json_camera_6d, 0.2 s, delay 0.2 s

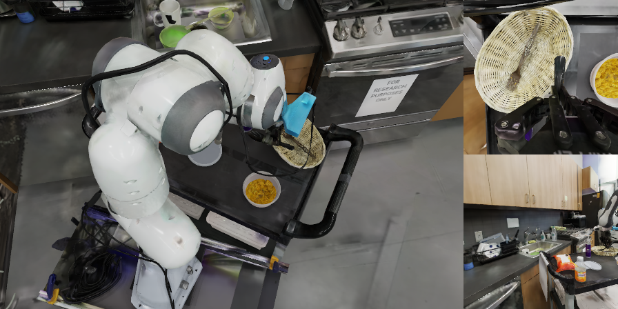R 141 -42 1156, 19 53 83, -44 80 -41, 12. Camera 1078, 0 -51 -86
{"arm": {"position": [0.141, -0.042, 1.156], "rotation": [0.879, 0.284, -0.384, -0.439, 0.797, -0.414], "gripper": 0.012}}

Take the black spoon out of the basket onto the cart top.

{"arm": {"position": [0.085, -0.013, 1.177], "rotation": [0.832, 0.453, -0.320, -0.553, 0.721, -0.417], "gripper": 0.000}}
